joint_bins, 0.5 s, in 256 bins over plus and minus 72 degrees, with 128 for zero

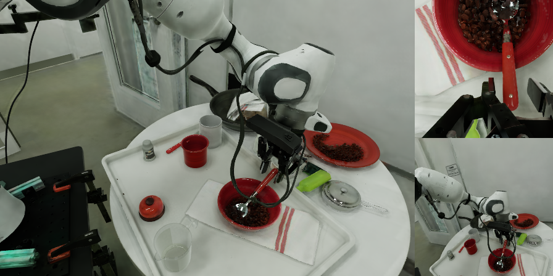R joints -3 54 -8 -77 3 120 -23, 668 -122 87, -21 -5 -98, -24 97 0, 41. Camera 308 -486 587, 33 72 -61, 91 -42 0

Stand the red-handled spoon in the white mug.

128 129 128 129 128 127 128 0
